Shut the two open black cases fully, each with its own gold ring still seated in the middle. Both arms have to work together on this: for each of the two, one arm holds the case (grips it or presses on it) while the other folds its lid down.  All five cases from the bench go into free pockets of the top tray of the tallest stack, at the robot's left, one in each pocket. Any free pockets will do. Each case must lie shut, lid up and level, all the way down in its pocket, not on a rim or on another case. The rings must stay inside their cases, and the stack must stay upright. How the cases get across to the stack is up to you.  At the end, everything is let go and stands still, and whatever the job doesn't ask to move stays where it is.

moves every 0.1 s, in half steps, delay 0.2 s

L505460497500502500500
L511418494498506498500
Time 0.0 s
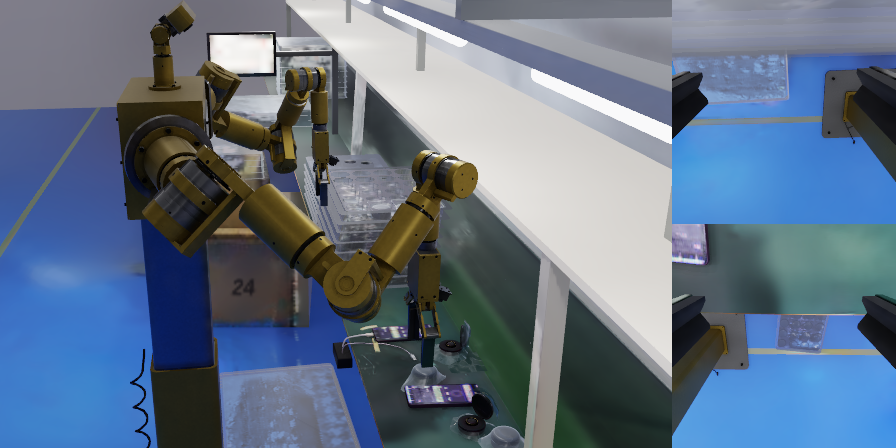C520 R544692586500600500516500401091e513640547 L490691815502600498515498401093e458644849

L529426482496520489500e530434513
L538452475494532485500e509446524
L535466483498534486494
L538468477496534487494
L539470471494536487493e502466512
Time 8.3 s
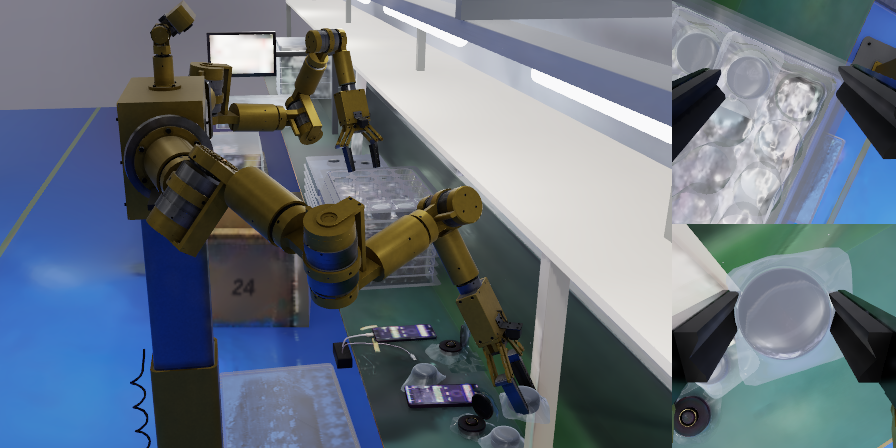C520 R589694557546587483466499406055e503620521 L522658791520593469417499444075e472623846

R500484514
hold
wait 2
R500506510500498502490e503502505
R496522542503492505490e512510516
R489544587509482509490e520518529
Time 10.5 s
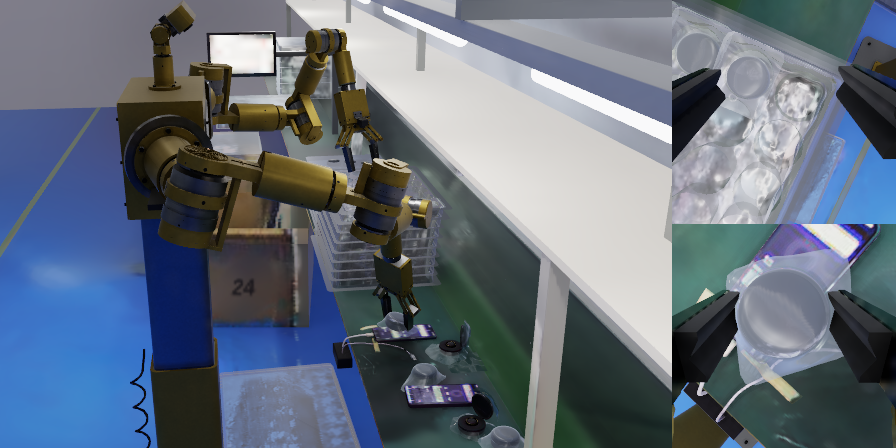C520 R540728698511592539577517438055e520624595 L522658791520593469417499444075e472623846

R475478601506470477490e467470582
R481478582505478481490e472474565
R489480561502484484490e476480549
R492486537502490490490e483490530
R496494516e494496511
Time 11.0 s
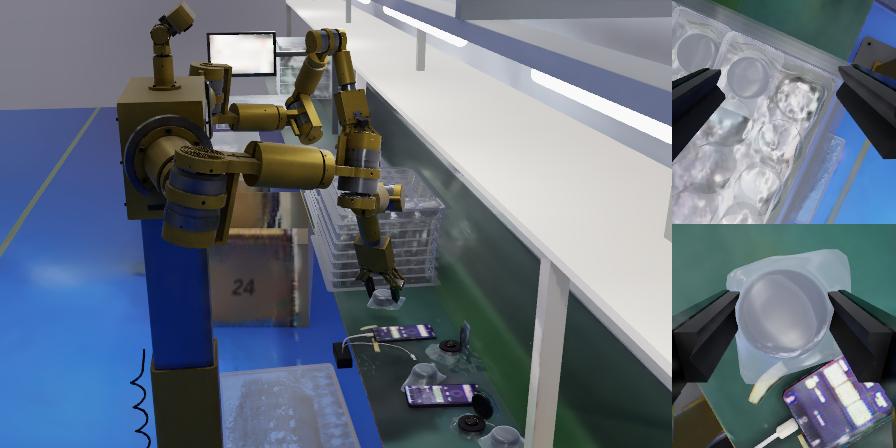C520 R533724724517587546592502461055e513617616 L522658791520593469417499444075e472623846

hold
hold
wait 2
R500512500
R500524500
R498530500
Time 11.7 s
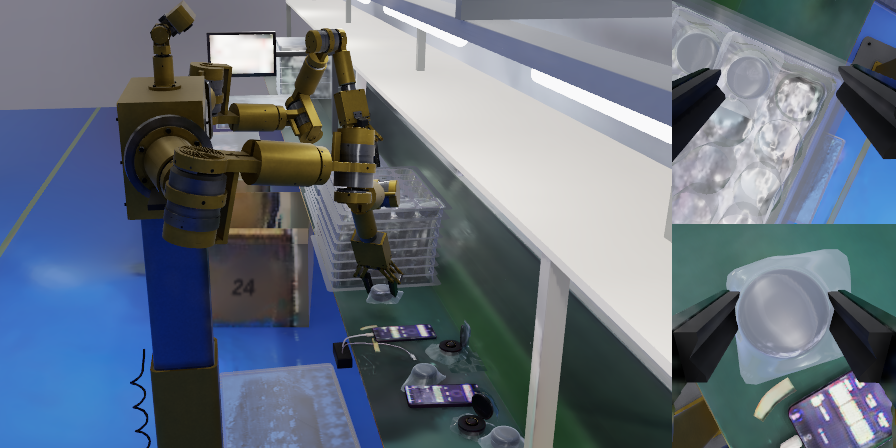C520 R533723727519586547593500463055e511616619 L522658791520593469417499444075e472623846

R498530500
R498530500
R496530497
R496528497
R498524500
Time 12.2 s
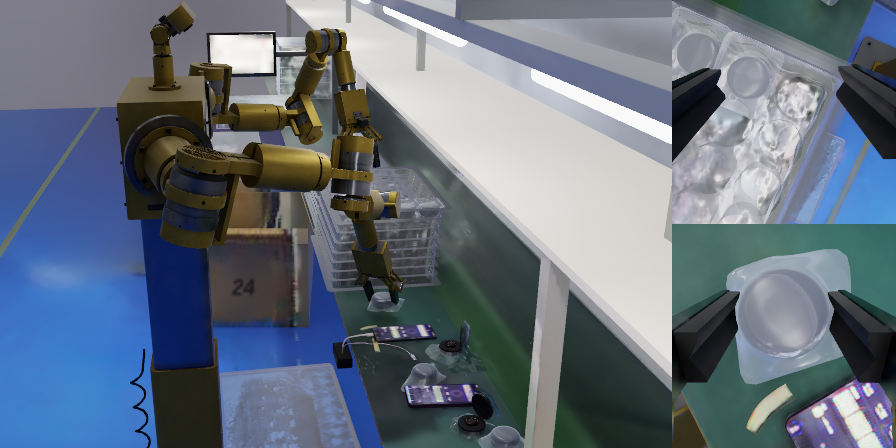C520 R533729727519586547593500463055e510620620 L522658791520593469417499444075e472623846

R498520500
R498520500e492526499
R498516500e494524497
R491512503
R498508500
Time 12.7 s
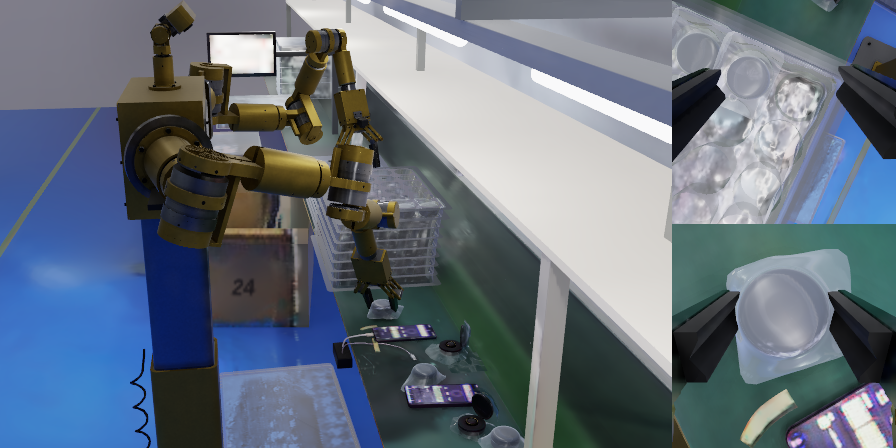C520 R533735728519586547593499464055e508625621 L522658791520593469417499444075e472623846

R500506500
R500504498500500500519
R500502500500500500519
R500502500500500500516
hold
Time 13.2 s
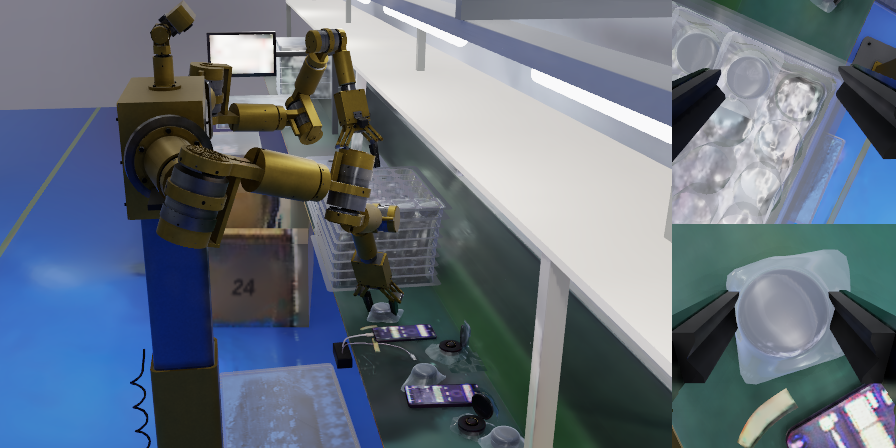C520 R533736727519586547593499464063e508627621 L522658791520593469417499444075e472623846

hold
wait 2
R508458487500504500500
R518416472500508500500
R546406448500520498500
R561420428500532498500
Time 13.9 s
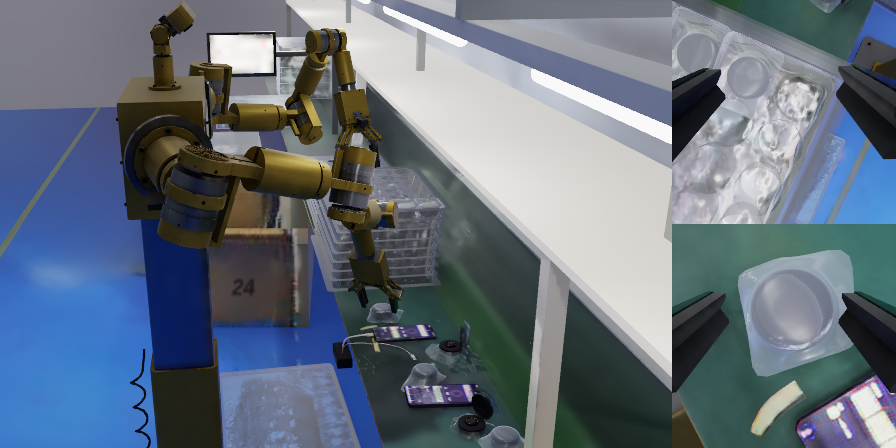C520 R532732726518587546593501462072e509624619 L522658791520593469417499444075e472623846

R541454454499518496500e523464467
R518482487e508496487
hold
hold
hold
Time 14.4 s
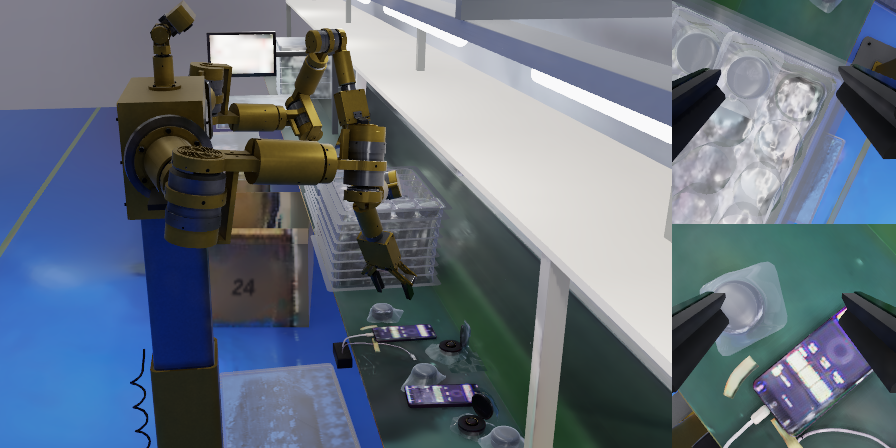C520 R541719716527586543586499448072e516612611 L522658791520593469417499444075e472623846

hold
R503504494500502500500e501504496
R511512479498512502500e501510494
R522522461497524506500e502518490
R530528446497534506500e502526486
R543532428495544503500e502532484
R548532420496548501500e501536482
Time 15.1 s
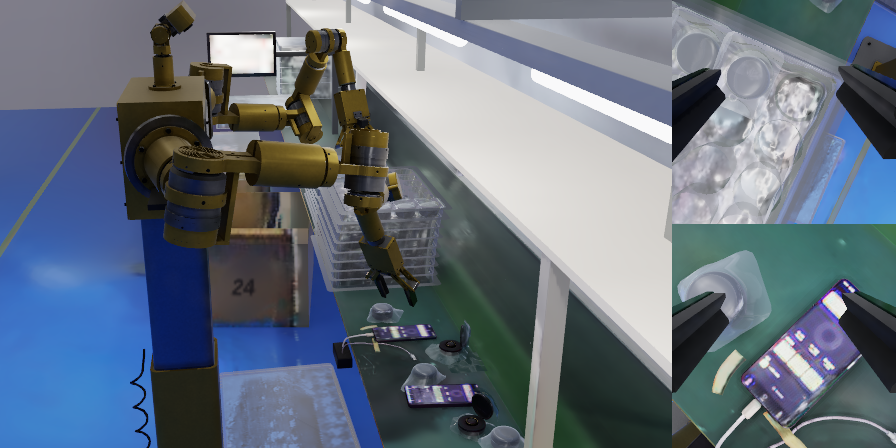C520 R544722710530588538579500438072e516615610 L522658791520593469417499444075e472623846

R553528415498552500500e501538480
R556522413500554498500e499536478
R555516415503550496500e499534480
R548510426503544496500e499528482
R537506441503534496500e498522488
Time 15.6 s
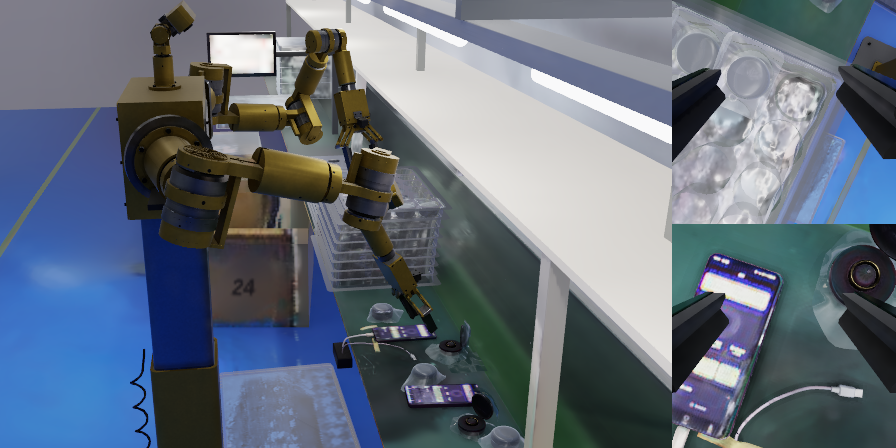C520 R557728690543588521545499411072e517623606 L522658791520593469417499444075e472623846

R521504467500520498500e499514494
R506504485500508500500e498506498
hold
hold
hold
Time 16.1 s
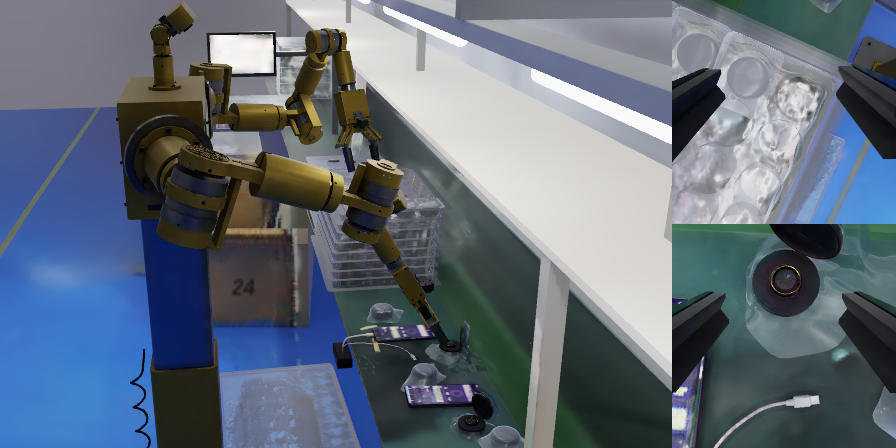C520 R566729678549586510521500402072e516628603 L522658791520593469417499444075e472623846

hold
L506510487500502500500e505504493
L521534455499506504500e514512476
L536568412497510508500e525526453
L543604377497514510500e531540432
L541640352498518510500e531554414
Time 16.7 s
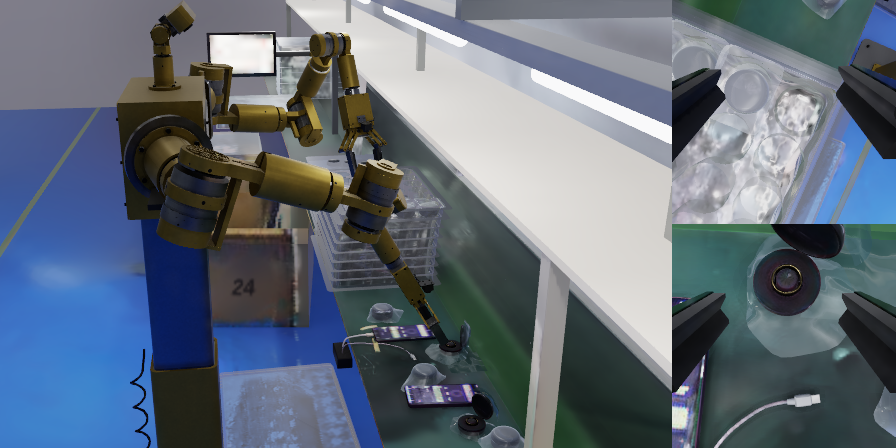C520 R566729678549586510521500402072e516628603 L525662785519593467416498446075e474625843

L533668339501520508500e527562399
L517684337503522505500e517568391
L500686342506524501500e507568390
L484674354506526499500e496564394
L472648376505524497500e488556407
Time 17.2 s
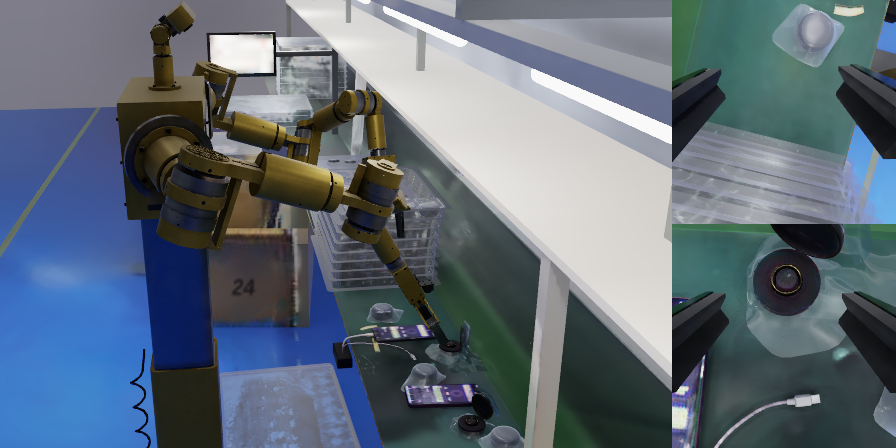C520 R566729678549586510521500402072e516628603 L536696751510593465409495459075e480637823

L470612404505520495500e484544429
L474568442503512496500e489526456
L486526476e494510483
L495506493
hold
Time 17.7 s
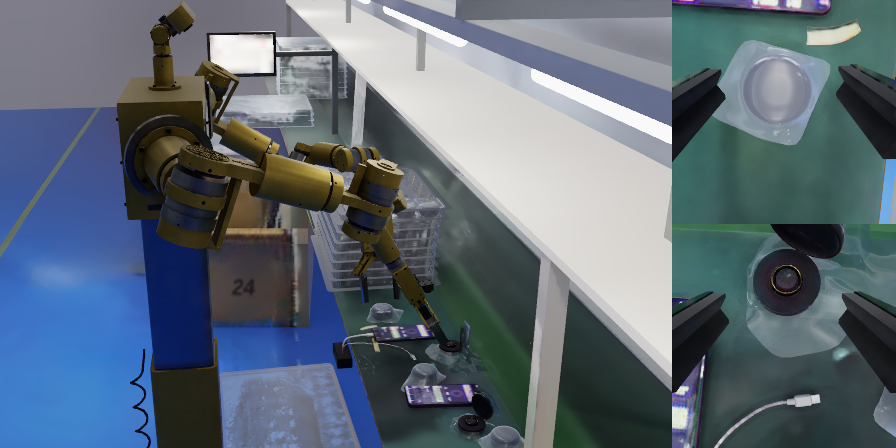C520 R566729678549586510521500402072e516628603 L532729723508594467403500476075e478649802

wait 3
R504506501500500498510 L502504500500502500507
R508510499500500498510 L504510501500502500507
R506514499500498500507 L506512501500500500506
R506512499 L506510503
R502508498 L502506502
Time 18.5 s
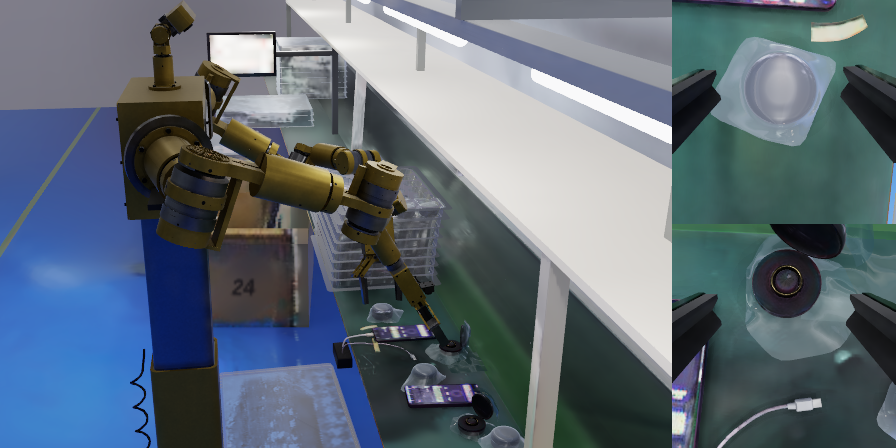C520 R566730678550586511521500402081e516628603 L533731723508594467403500477081e478650802

R502508500 L500506500
R502508500 L500508498
R502510500 L500510500
R502508500 L498508500
R500508500 L498508500
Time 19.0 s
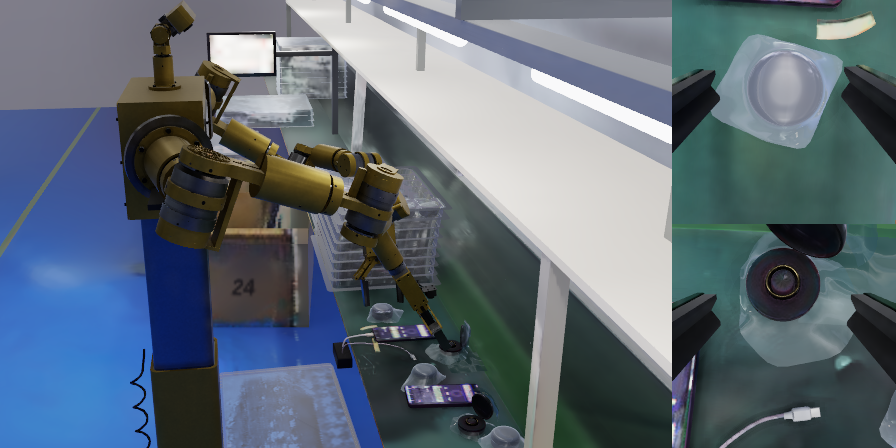C520 R568732677550586511520500402081e516629603 L533732723508594467403500477081e477650802

R500508500 L500506500
R500506500 L500504500
R502504500 L500504500
R502504500 L500506500
R500506502 L498504500
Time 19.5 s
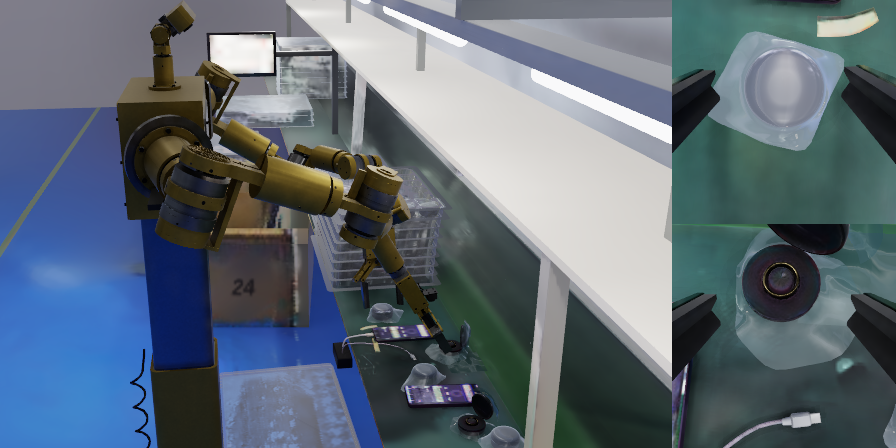C520 R568734677550586511520500402081e515630603 L533734723508594467403500477081e477650802

R500506502 L498504500
R500504500 L500504500
R500504500 L500506500
R502506500 L500506500
R500504500
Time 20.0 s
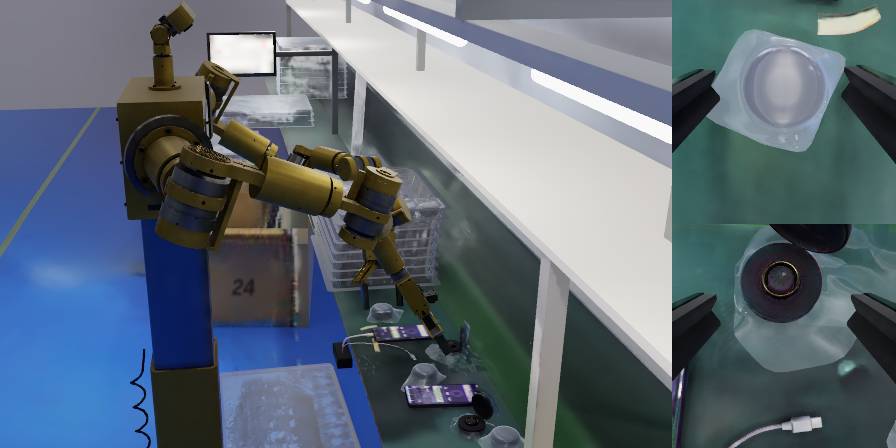C520 R568735677550586511521500402081e515631603 L533735723508594467403500477081e477651801

R500504500 L500502500
R500504500 L498504498
R500504500 L498504498
R502504502 L500504500
R502504502 L500504502
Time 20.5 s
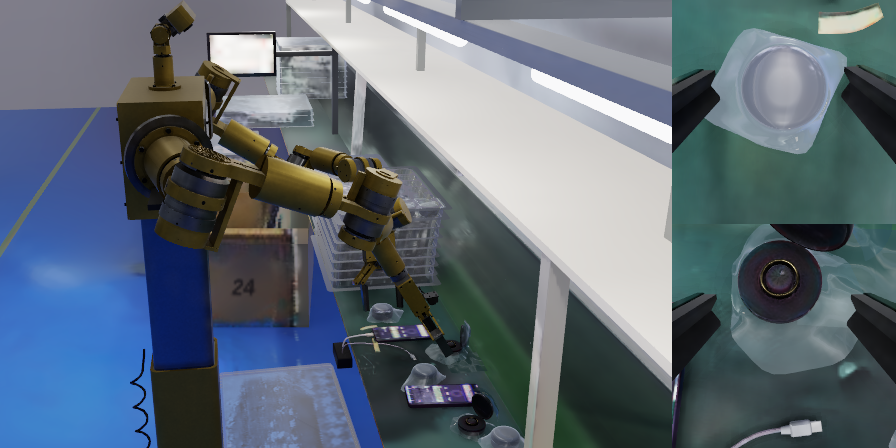C520 R569736677550586510521500402081e515631604 L533736723508594467403500477081e477651801

hold
hold
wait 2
R500504502498500500492 L500504498502500500492
R501506504498502500492 L499506496502500502492
R501506506500502502494 L497504495500500502493
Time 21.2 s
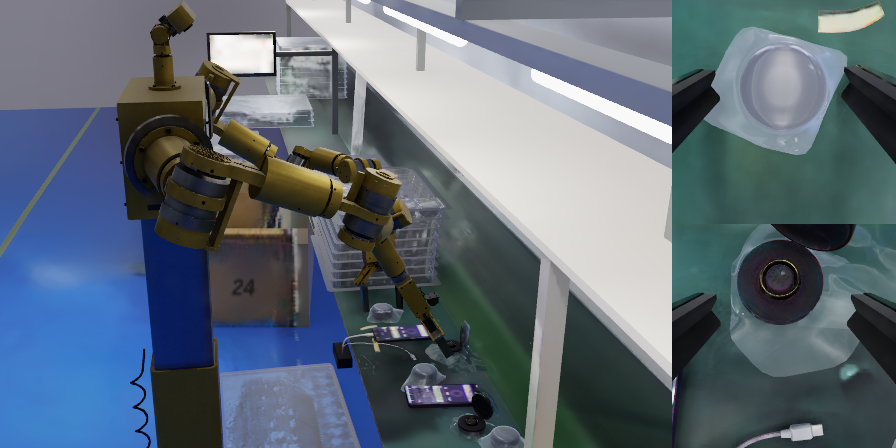C520 R569737677550586510521500402080e515632604 L533737723508594467403500477080e476651801

R499504504 L498502498
R500502500500500500465 L498502498500500500466
R500500500500500500465 L500500498500500500466
R500500500500500500476 L500500500500500500476
R500500500500500500485 L500500500500500500484
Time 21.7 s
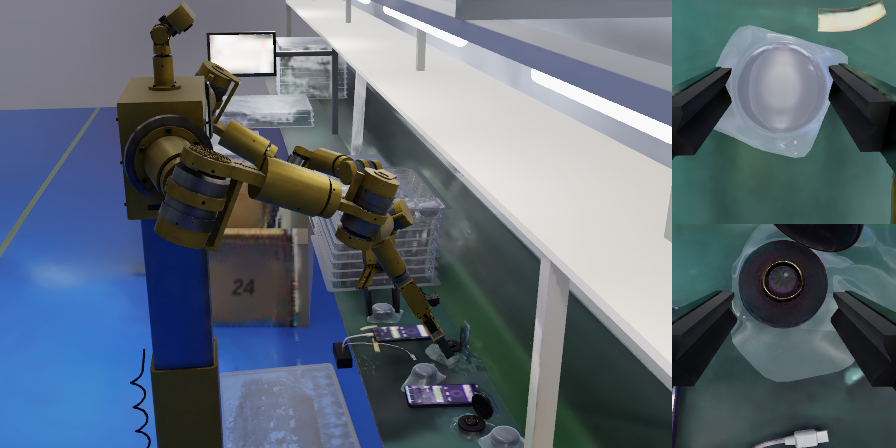C520 R570738678550586509520499402059e514632606 L533738723507594467403499477059e477651800

R500500500500500500485 L500500500500500500484
R502500500500500500485 L500500500500500500484
R500476500 L500454500
R500452500 L500408500
R504438503500498498490 L505388507500494498490
R506438501500496498490 L504390515500486498490
R504440503500480500490 L500394528498476498490
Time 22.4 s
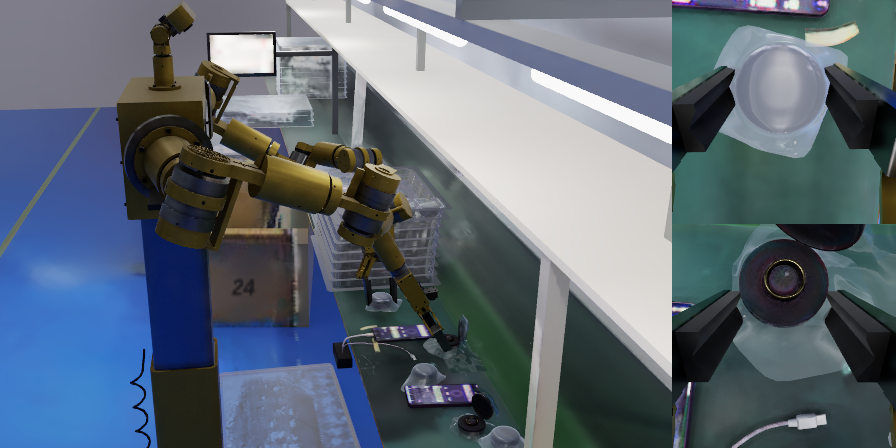C520 R568733679549587509521499402054e515629604 L532726723507594468403499476056e479648801

R506440501500468500490 L498396538498468498490
R511438494502466498490 L497398544500478498490
R509438493502466498490 L496398540501490496490
R511438492500468498490 L498396540
R511438496500468498490 L496396542
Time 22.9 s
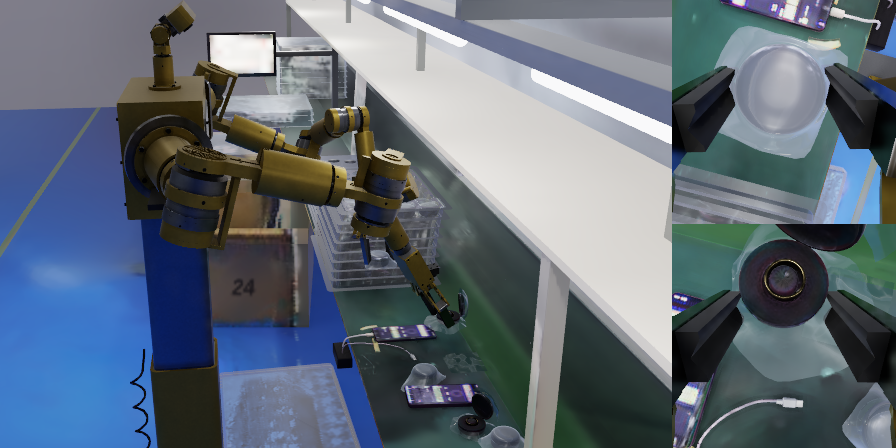C520 R568717680545587521544499410054e521620594 L530700731513594470410499457056e483640808

R509438495502466500490 L498394542
R509438495502466500490 L498394540
R511462494500484500490 L501436522
R509486495 L505478507
hold
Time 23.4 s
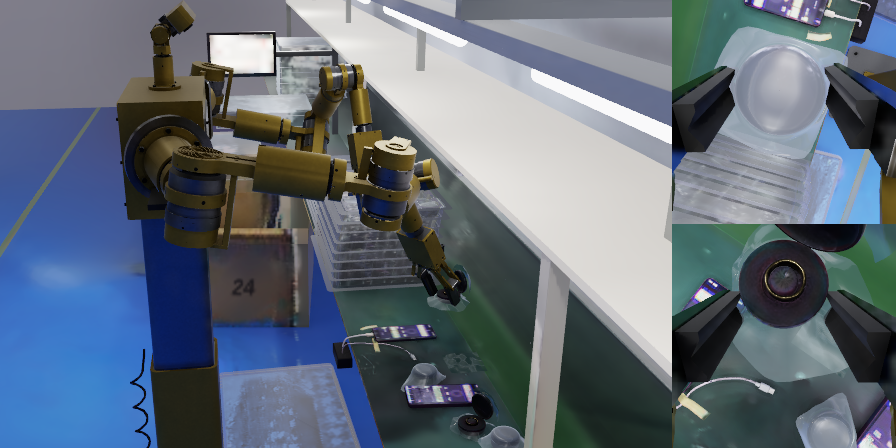C520 R568703679537587534569499428055e524613581 L528675741514594470410500456056e486628813

hold
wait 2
L496502526498500502490e493508519
L484506591495500503490e472528565
L469512665e445546611
L457514706e421548634
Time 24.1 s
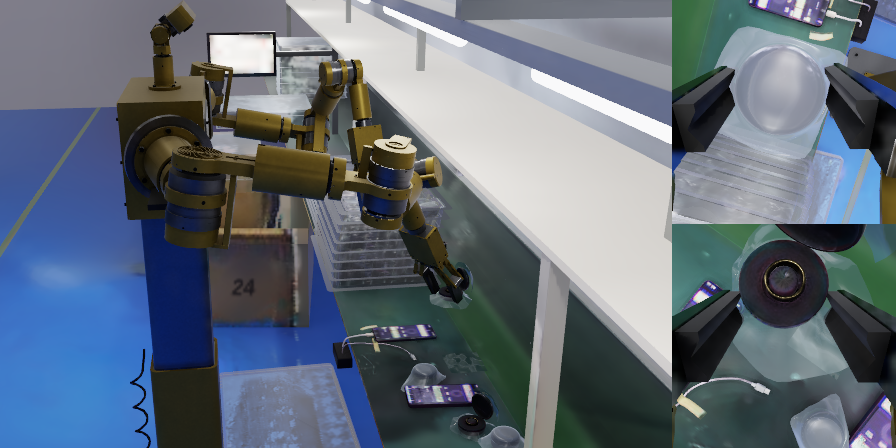C520 R569702679537587534570498428055e524612580 L527674746514594469410499456056e485628818

L452512699502496498490e415538623
L463506640503496496490e435524583
L483504560e468510536
L496502514
hold
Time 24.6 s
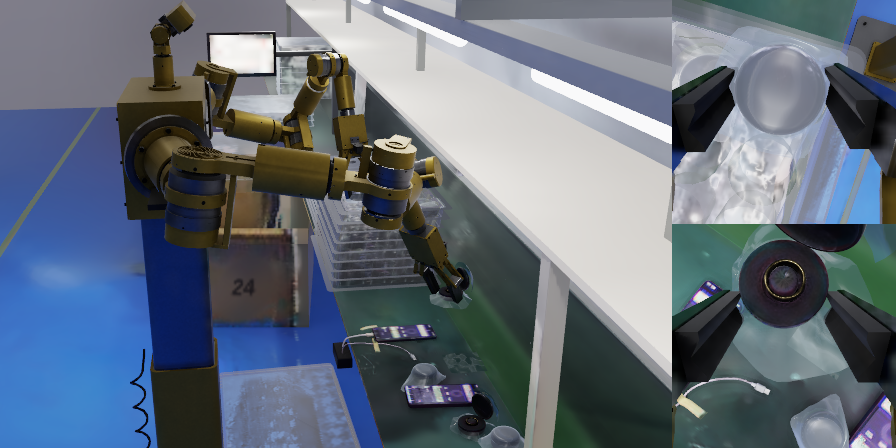C520 R569702679537587534570498428055e524612580 L518676787515594470411500455056e470636842

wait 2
R495504505500496500490e500504502
R484516524500490500490e498512514
R470532548498482502490e495524532
R453546570498472502490e491534547
R436556585499466504490e485542556
